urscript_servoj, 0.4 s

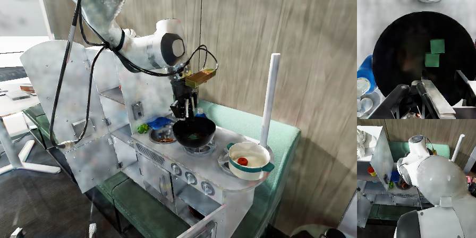R joints -27 15 -6 -112 -12 132 -78, 506 -375 556, -3 -20 -98, -78 61 -10, 43. Camera -162 -318 880, 90 -2 -43, -3 -100 0
servoj([-0.4783, 0.2650, -0.1058, -1.9545, -0.2147, 2.3035, -1.3528])
rq_move(135)

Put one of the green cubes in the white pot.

servoj([-0.4859, 0.3409, -0.1181, -1.9660, -0.2126, 2.3965, -1.3579])
rq_move(136)
